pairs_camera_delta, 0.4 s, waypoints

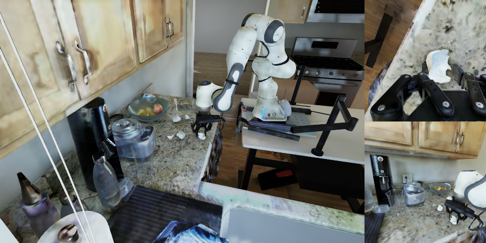R 118 86 1276, 0 86 52, -97 13 -21, 50. Camera 751, 0 -86 -52

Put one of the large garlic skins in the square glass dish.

position x=+0 y=-2 z=-1 grip=-50
